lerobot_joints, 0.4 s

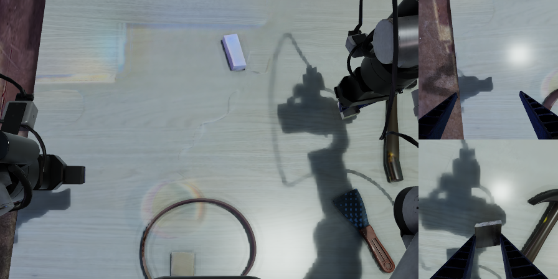R joints -83 -59 48 -50 -79 99 -91, 496 -361 111, 10 2 -99, 20 -98 0, 39. L joints -89 94 -57 -129 100 86 28, 329 240 178, 27 -1 -96, -1 -100 0, 103. Camera 146 -5 902, 33 -6 -94, -1 -100 6
{"right_j1.pos": -82.8, "right_j2.pos": -58.9, "right_j3.pos": 47.6, "right_j4.pos": -50.3, "right_j5.pos": -79.0, "right_j6.pos": 98.7, "right_j7.pos": -91.4, "right_grip.pos": 38, "left_j1.pos": -88.9, "left_j2.pos": 93.5, "left_j3.pos": -56.7, "left_j4.pos": -128.6, "left_j5.pos": 100.5, "left_j6.pos": 86.5, "left_j7.pos": 28.3, "left_grip.pos": 100}

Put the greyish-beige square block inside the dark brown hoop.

{"right_j1.pos": -78.9, "right_j2.pos": -63.1, "right_j3.pos": 46.5, "right_j4.pos": -64.1, "right_j5.pos": -81.9, "right_j6.pos": 99.3, "right_j7.pos": -84.7, "right_grip.pos": 0, "left_j1.pos": -88.9, "left_j2.pos": 93.5, "left_j3.pos": -56.7, "left_j4.pos": -128.6, "left_j5.pos": 100.5, "left_j6.pos": 86.5, "left_j7.pos": 28.3, "left_grip.pos": 100}
